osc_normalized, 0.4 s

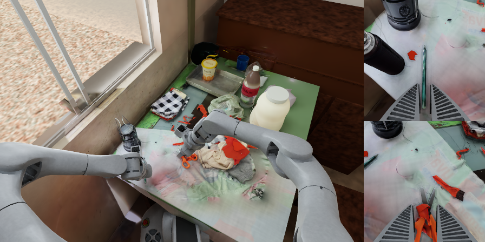R 589 -3 37, 27 28 -92, 72 -69 0, 44. L 491 185 39, 37 3 -93, 9 -100 1, 20. Camera -5 10 1025, 63 -2 -78, -6 -100 -2

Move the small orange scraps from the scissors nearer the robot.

[0.003, -0.002, -0.076, 0.000, 0.000, 0.000, 0.23, -0.069, 0.085, 0.277, 0.001, -0.002, -0.014, 0.00]
